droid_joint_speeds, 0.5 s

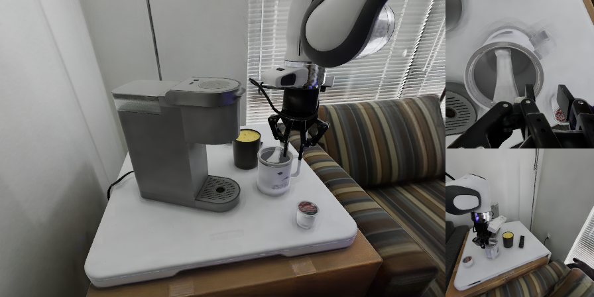R joints -9 31 11 -118 -2 146 -110, 578 29 125, -4 7 -100, -94 -35 1, 32. Camera 325 479 434, 65 -57 -51, -67 -74 -4

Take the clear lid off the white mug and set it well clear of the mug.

[0.04, -0.01, -0.03, -0.01, -0.05, 0.02, 0.01, 0.63]
